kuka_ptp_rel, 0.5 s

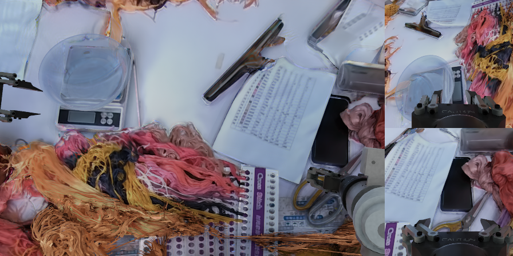R joints -45 35 -6 123 102 -37 65, 442 -227 68, 52 0 -85, 0 -100 0, 95. L joints 147 4 -104 -87 -30 -15 56, 467 388 168, 33 -55 -77, -93 -5 -36, 45. Camera 116 27 942, 40 6 -91, 14 -99 0

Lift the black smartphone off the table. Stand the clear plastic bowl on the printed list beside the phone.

R: PTP_REL {A1 5.56, A2 -2.64, A3 -5.92, A4 -0.97, A5 3.44, A6 2.47, A7 -0.61}
R: GRIP(94.1)
L: PTP_REL {A1 0.54, A2 1.81, A3 0.35, A4 1.63, A5 0.92, A6 -2.30, A7 -0.75}
L: GRIP(45.0)
